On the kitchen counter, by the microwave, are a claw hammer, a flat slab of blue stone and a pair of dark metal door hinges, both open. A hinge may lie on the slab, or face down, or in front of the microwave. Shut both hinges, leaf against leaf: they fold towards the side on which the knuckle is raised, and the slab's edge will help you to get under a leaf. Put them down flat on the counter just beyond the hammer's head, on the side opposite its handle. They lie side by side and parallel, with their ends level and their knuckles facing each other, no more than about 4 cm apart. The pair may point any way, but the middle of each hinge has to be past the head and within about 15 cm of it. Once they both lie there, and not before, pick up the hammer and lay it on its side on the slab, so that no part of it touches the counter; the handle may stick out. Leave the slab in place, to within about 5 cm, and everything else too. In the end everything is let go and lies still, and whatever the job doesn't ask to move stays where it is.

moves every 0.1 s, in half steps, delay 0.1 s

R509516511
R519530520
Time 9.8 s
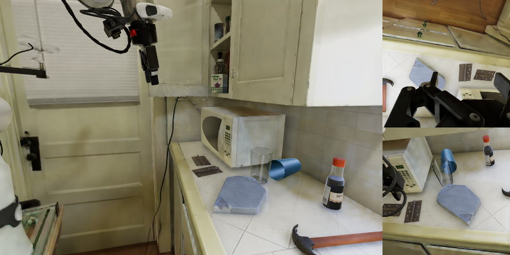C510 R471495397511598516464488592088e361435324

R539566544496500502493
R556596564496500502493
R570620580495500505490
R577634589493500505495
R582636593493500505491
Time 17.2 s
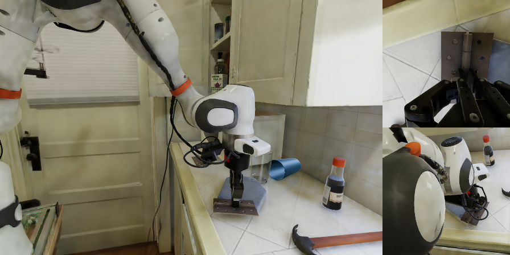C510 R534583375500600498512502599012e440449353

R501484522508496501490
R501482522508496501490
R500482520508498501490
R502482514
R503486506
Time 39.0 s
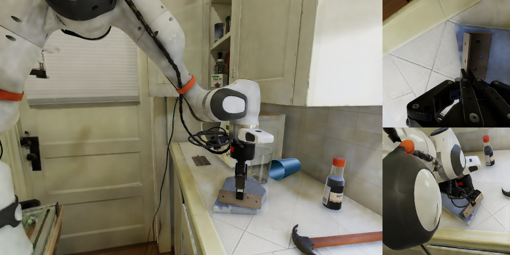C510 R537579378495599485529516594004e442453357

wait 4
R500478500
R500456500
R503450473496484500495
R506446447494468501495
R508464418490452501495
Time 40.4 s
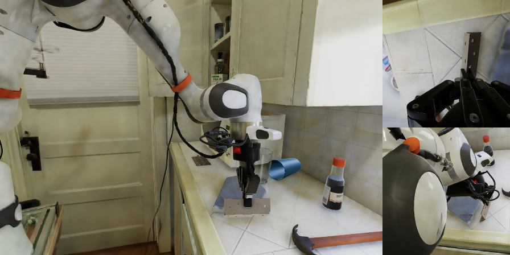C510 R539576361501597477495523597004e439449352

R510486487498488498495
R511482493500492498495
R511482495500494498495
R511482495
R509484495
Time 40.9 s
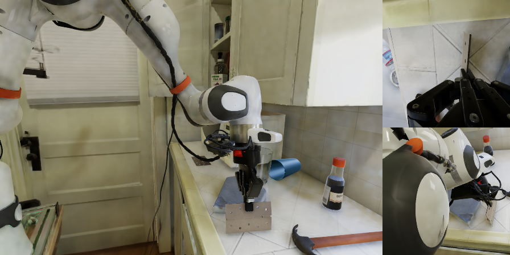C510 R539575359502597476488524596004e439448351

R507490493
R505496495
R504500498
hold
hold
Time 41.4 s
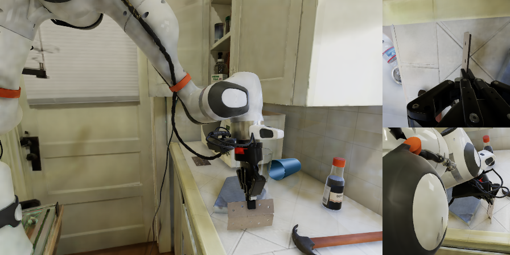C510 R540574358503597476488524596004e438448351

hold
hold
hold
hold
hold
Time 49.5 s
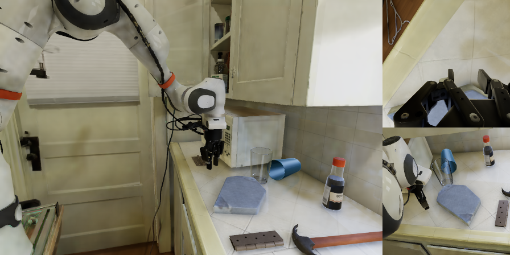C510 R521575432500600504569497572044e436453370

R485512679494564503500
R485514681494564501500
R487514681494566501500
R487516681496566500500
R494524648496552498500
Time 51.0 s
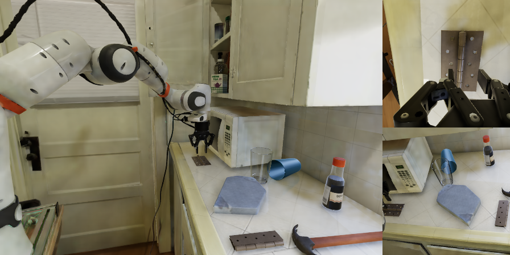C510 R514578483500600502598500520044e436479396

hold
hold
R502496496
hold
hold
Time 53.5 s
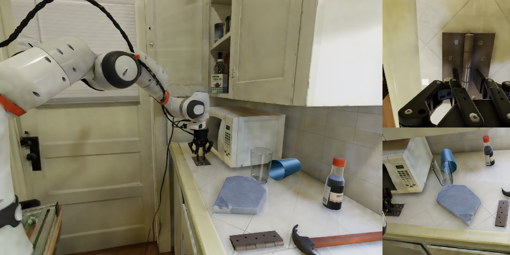C510 R513588484500600502598499520020e437483397

R498504500500500500479
R498504498500500502488
R498504498500500502488
R498504498500500502488
R498504498
R498504498
R498504498
R498504498
R498504498
R498504498
R498504498
R498504498
R498504498
R498504498
R498504498
R498504498
R498504498
R498504498
R498504498
R498504498
R498504498
R498482498
R498460496
R503436471498490500490
R507412445498482500490
R514412414498448498490
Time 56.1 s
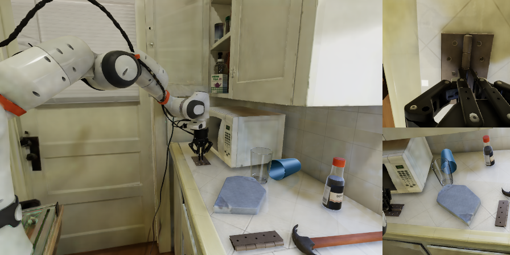C510 R513586483500600503597500523012e437481395

R517422393500418498490
R519438373500396496490
R522454360499386492490
R521460352499382490490
R519462353499380490490
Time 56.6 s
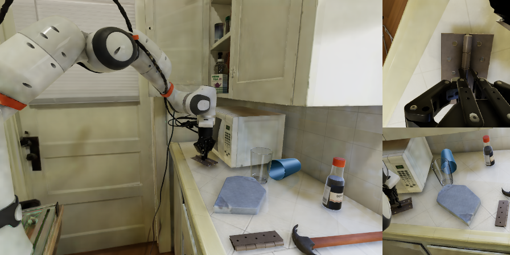C510 R517581465497600504573500569012e439470386

R519460353499378488490
R521458352499378488490
R523458354499378488490
R525458354499378488490
R527460356498376486490
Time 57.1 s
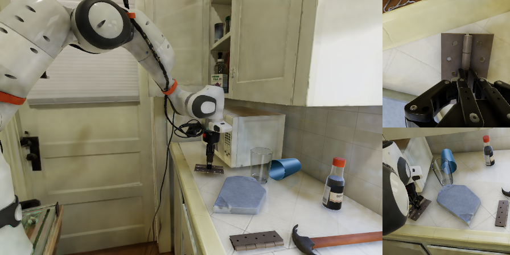C510 R521581440495600504505497600012e441459372

R529460356498376486490
R531460357498378486490
R531460359498378486490
R533464369498382486490
R532468379498384486490
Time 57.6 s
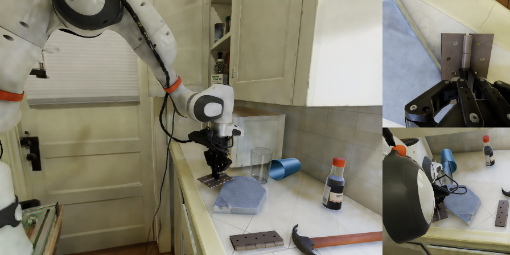C510 R524581414495600504433494574012e441453359

R527484404496416486490
R525498426497448488490
R521494455495472489490
R521484475495484489490
R520480485495490491490
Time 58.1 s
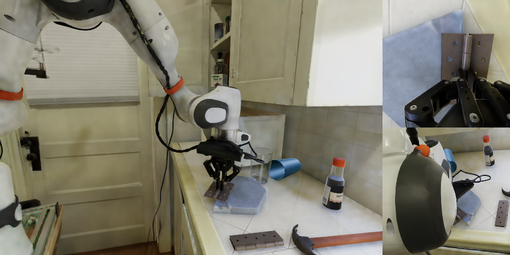C510 R526583400496600504409494541012e442451352

R520478485495492491490
R520478485495494491490
R520478485495494491490
R518480486497496492490
R515480488497500494490
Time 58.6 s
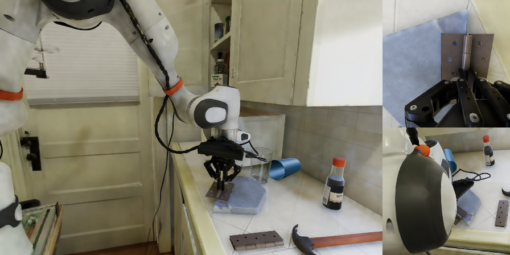C510 R527583399498600503407497538012e442451351

R509484493
R503490496
R500496500
hold
hold
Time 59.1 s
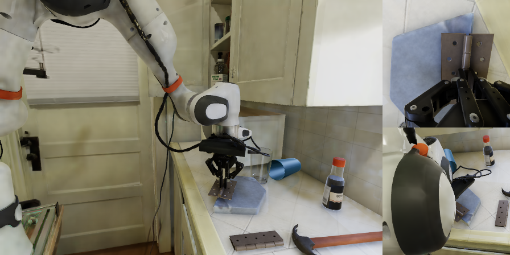C510 R528580398500600502407499537012e441450351

hold
hold
hold
hold
R502510502500498500490
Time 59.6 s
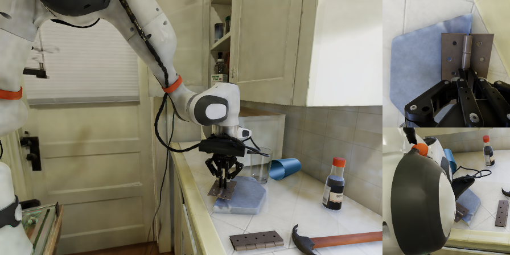C510 R528581398500600502408499538012e441450351

R502520502
R502520502
R504518503
R506514503
R506512503
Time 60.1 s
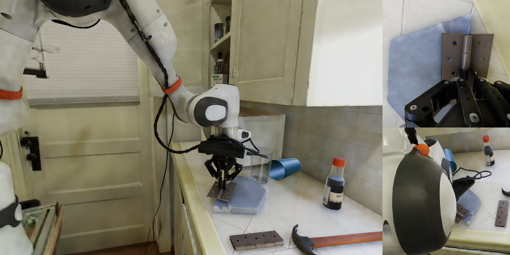C510 R528582398500600502407499538012e441450351

R506510503500498500540
R506510503500498500540
R506508503500498500540
R506508503500498500540
R504508503500498500540
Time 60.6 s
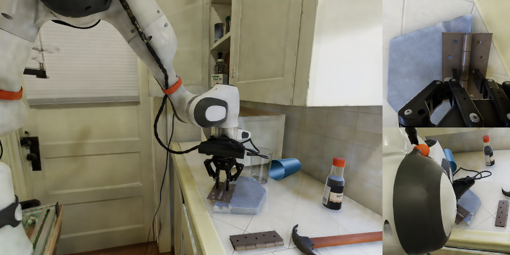C510 R528582398500600502407499537036e441450351

R504506503500498500540
R504504502500498500538
R504502502500500500529
R502500500500500500520
R500500500500500500511
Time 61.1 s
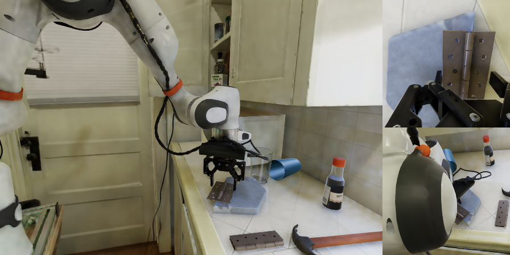C510 R529583399500600502407500537082e442451352

hold
hold
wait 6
R498502498497500488500
R498504498491500475500
R494508499483502456500
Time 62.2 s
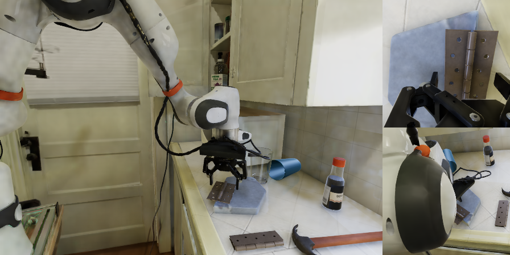C510 R531584399505600500407505536088e441451354

R484508500477504442500
R476496501476506436500
R472488499479506442500
R475484495486506453500
R487478492488506451500
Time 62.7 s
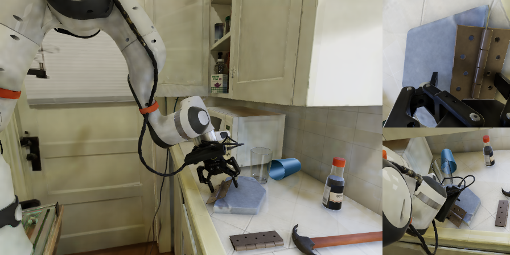C510 R531586399539591485415542531088e435450364

R494476487488508449500
R499478488491508459500
R505482487489508461500
R514486484487508461500
R507488487490506471482
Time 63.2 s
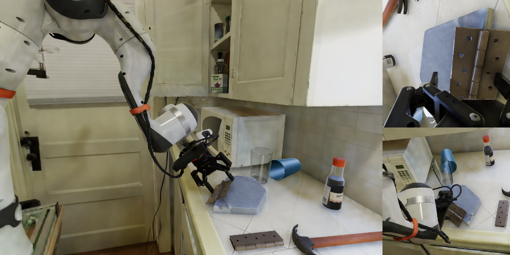C510 R531582399563575478430566526088e428449374

R497490492496506482482
R491490495499506490468
R489488491499506494478
R490486487499506494468
R490484485500506496479
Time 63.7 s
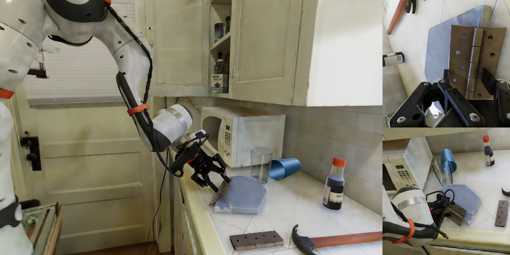C510 R529582401569569476436573524053e425449377

R488484485500506496469
R486484486500506496478
R484486488500506496465
R484484488502506496471
R492478487505506507481
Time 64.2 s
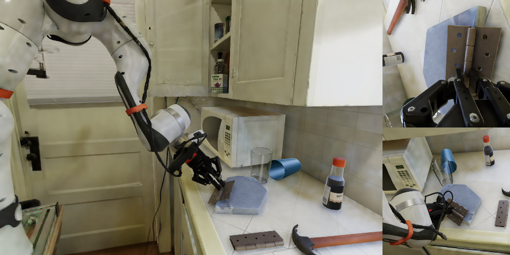C510 R528582401569569476436573524014e425449377

R498476484510506519491
R500474482517504540500
R502476482520504548500
R502476484519502544500
R503478490521500544500
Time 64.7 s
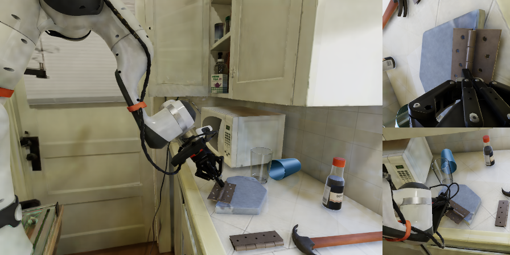C510 R529580399556580478426560530000e426447372

R495484495518498536500
R494486497521498544500
R498486496525498553500
R503484494526498563500
R505482495525498559500
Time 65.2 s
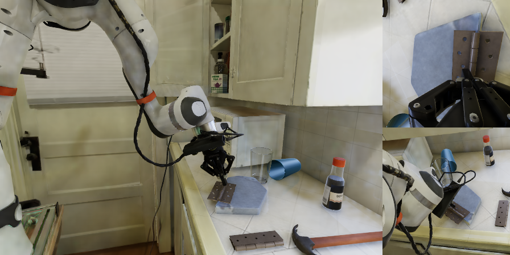C510 R530578397531594489413533535000e430445362

R506482503522498552500
R503494510516498534500
R498506516511500523500
R492512519508500513500
R490510517507500509500
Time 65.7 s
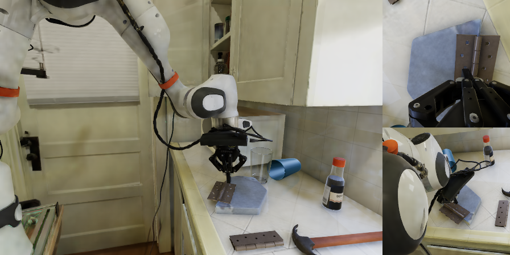C510 R533575395509600497407509536000e435447355

R490506513507502509500
R493502511505502507500
R497500504505502505500
hold
hold
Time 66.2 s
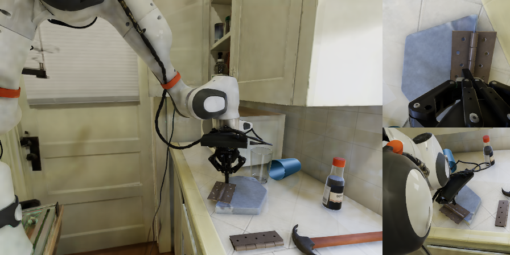C510 R532575397506600500407505537000e437448355

hold
hold
hold
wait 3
R496500500495500491514
R492500503492502483514
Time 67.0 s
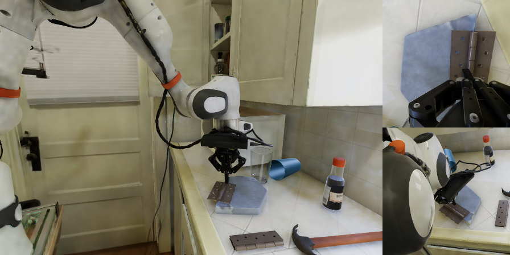C510 R531576397505600501407504537001e437448355

R488500503489502473527
R482500500486502465518
R475496497483502462532
R471492495485502461524
R469488496487502461531
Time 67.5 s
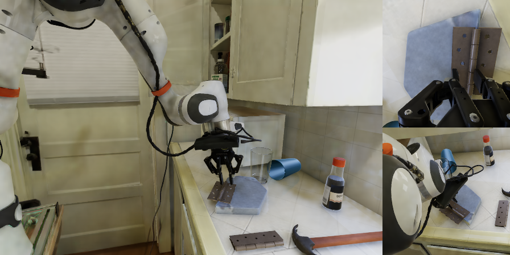C510 R531578399520598493409521536036e434447358

R469486496488502463522
R468486498490502463529
R468486500491502463520
R468492502491500461522
R468496504491500461513
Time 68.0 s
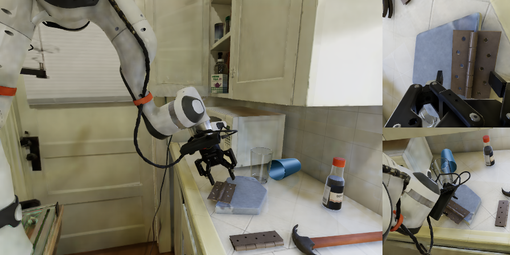C510 R529578399541589483417545533077e429445364

R470506506488500453509
R473514507486500447500
R488522501487500455500
R502526500490500465500
R519518494496500480500
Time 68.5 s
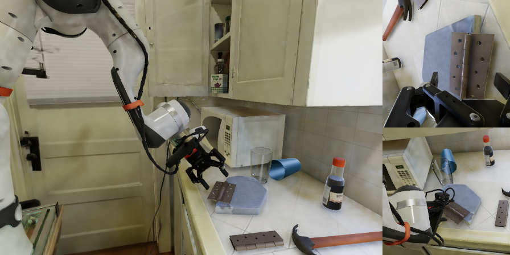C510 R525580399564572474433569528088e424446372

R535508488499498488500
R543500487501498492500
R541496489501496494500
R526500495504496498500
R514502500504496498500
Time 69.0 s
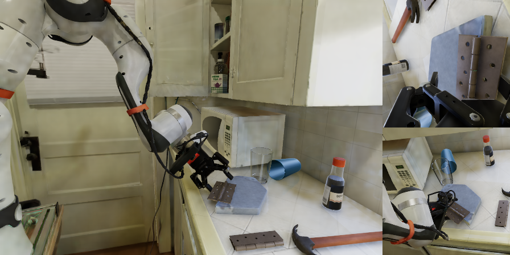C510 R531581396568567471438574527088e425449376

R501500506504494500482
R491498509504494500482
R485494512504494500468
R479490513504494500478
R476490515504494500468
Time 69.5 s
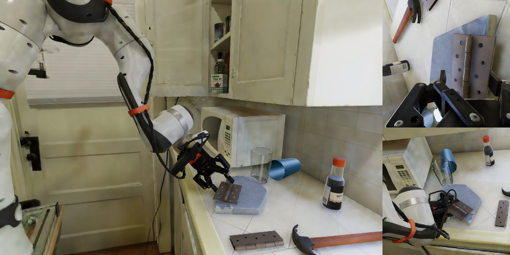C510 R532582396568567471438574527062e426450377

R477484513504496500479
R479482511504496498468
R483478508504498498478
R485476506504498498465
R482478504504498498471
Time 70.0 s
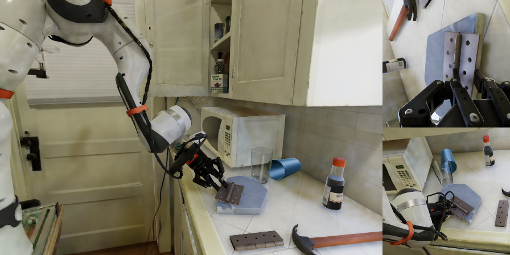C510 R529583398568568472437573526019e425449377

R488476501503498496481
R488478501503498496490
R484486502504498498493
R482492500502498500494
R482494500502498500495
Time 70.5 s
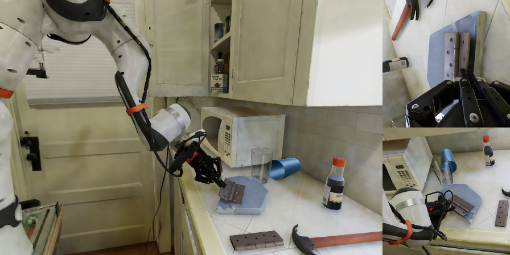C510 R529581399569567472438574526005e425449376

R482494500502498500495
R482494500
R484494500
R488496497
R494498497
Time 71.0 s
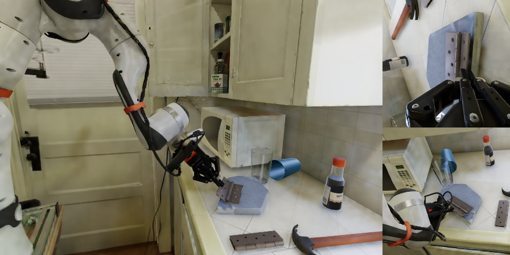C510 R527580399569567473438574526004e424448376

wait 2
R504502500
R504502500
R504502500
R504502500
R504502500
R504502500
R504502502
R504502502
R504502502
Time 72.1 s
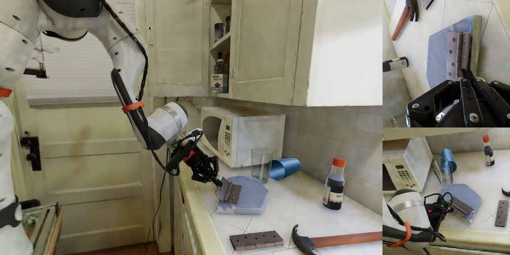C510 R527580398569567473438574527004e423447374

R506496499506498513496
R508490499511498527496
R508486497517498544496
R510484497517498542496
R507480495517496544496
R504480500516496536496
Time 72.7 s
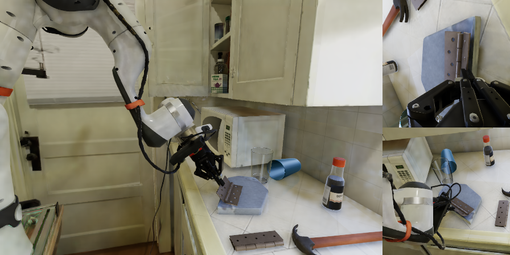C510 R528578397555580478426560532004e425445370

R504474502517496540496
R502474504516494536496
R506466503519494544496
R504468503516494536496
R510456503520494548496
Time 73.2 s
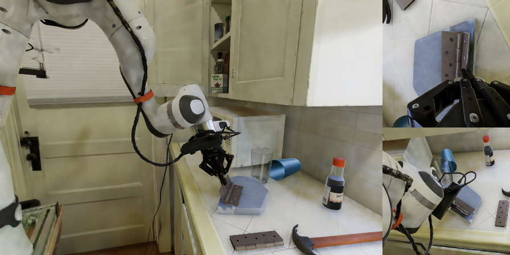C510 R530576396533593487414536537004e429444361

R512444503525494557496
R516428496527498557496
R521416491528504551496
R525440457526528535496
R527466426523548523496
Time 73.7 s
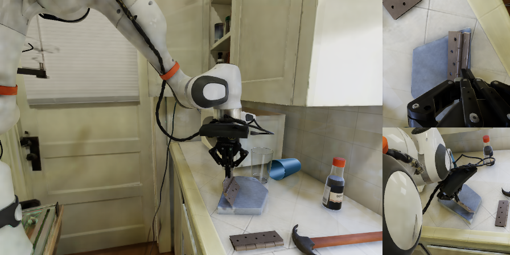C510 R532566390502600498410503544004e432444354

R526490398520564518496
R526502382518576516496
R526502378518580516496
R528502380518582514496
R527504386520572512496
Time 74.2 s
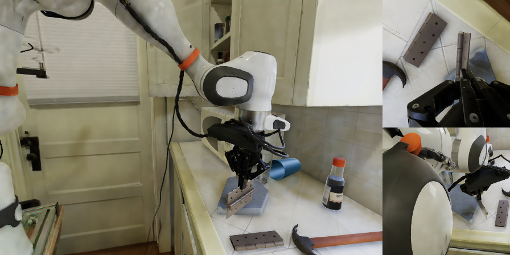C510 R536565366495599508438490577004e435444346

R529506392519560510496
R528512396519548508496
R530516398519542506496
R532520397519538506496
R534522397521536506496
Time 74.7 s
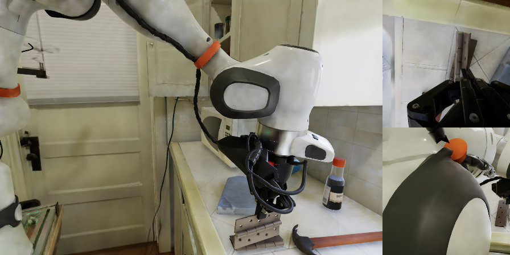C510 R540569340495598517470482594004e439447339

R532518416519530504496
R533514436518522502496
R527504473514512500496
R524496501512504501496
R520490518512500499496
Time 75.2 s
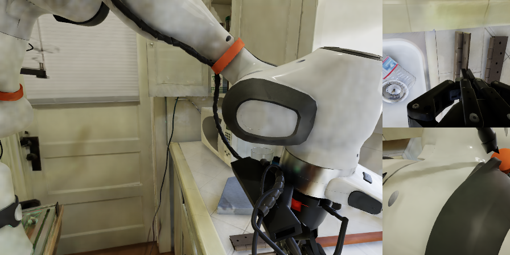C510 R542574321496597523488477597004e443451332

R517488524512498499496
R513488523510498499496
R513488523510498499496
R510490519508498499496
R508494513506498497496
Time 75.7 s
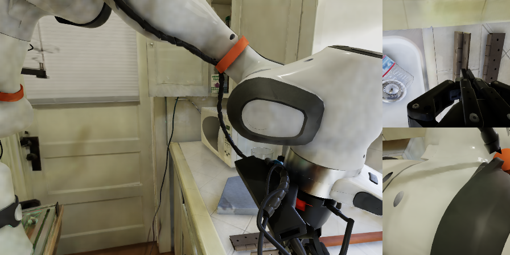C510 R544573323496597526488474596004e444452332

R505498505
hold
hold
R500502496
hold
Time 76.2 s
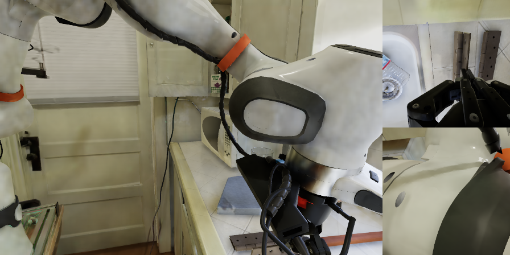C510 R545572324497596528487472595004e445452332

hold
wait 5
R497508512502500500496
R495516525
R493522539506500501496
R492526547508500501496
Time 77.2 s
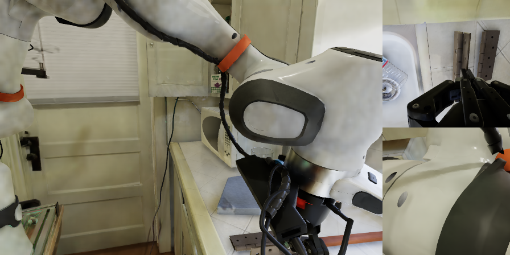C510 R545573326496596529487471595004e445453332

R490530548512500501496
R489534544516500502496
R488538534516502502496
R485550528517500504496
R484556518515500504496
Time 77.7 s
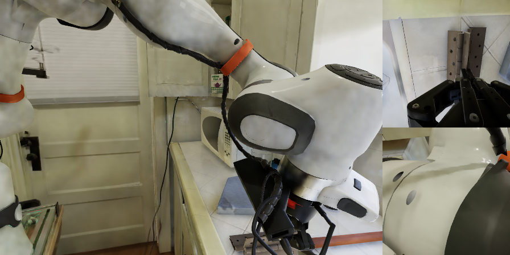C510 R545576335497592538488462592004e446454332

R485556510511498505496
R490538503506500503496
R498518500
R502504502
hold
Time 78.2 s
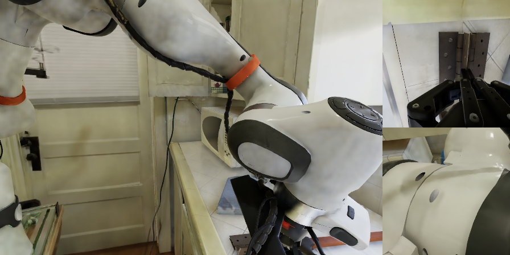C510 R543583337494590543488456589004e449457330

hold
hold
hold
hold
R501502494486500498514
R503502488469500496508
